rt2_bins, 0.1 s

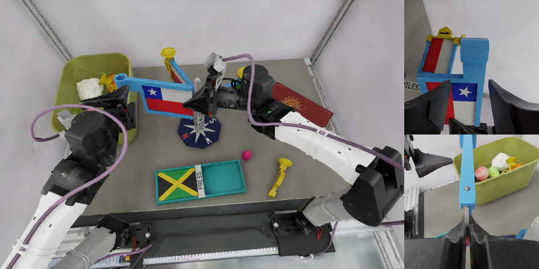R 322 52 316, 26 96 -6, 94 -27 -20, 4. L 324 212 353, 97 6 -22, 23 1 97, 56. Camera -33 32 816, 45 -3 -89, -7 -100 -1

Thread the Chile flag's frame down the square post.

0 128 128 128 128 128 128 255 133 128 127 128 128 127 93
